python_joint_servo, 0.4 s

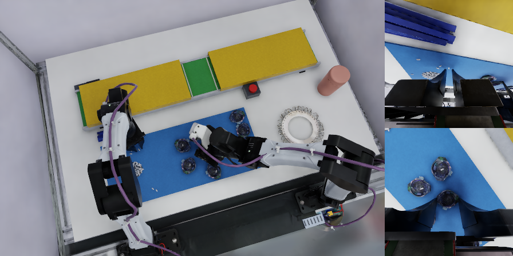R joints 53 104 55 3 1 1, 261 40 23, 43 54 -72, 79 -62 0, 58. L joints -5 116 83 -57 0 -22, 336 268 24, -2 1 -100, 29 -96 -1, 15. Camera 44 151 1052, 28 -8 -96, -27 -96 0
right.servo_j([0.933, 1.820, 0.953, 0.058, 0.020, 0.021])
right.gripper.move(0.058)
left.servo_j([-0.084, 2.033, 1.450, -0.997, 0.006, -0.378])
left.gripper.move(0.015)

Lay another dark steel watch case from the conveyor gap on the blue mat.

right.servo_j([0.937, 1.800, 0.932, 0.084, 0.035, 0.039])
right.gripper.move(0.074)
left.servo_j([-0.083, 2.039, 1.447, -0.990, 0.005, -0.370])
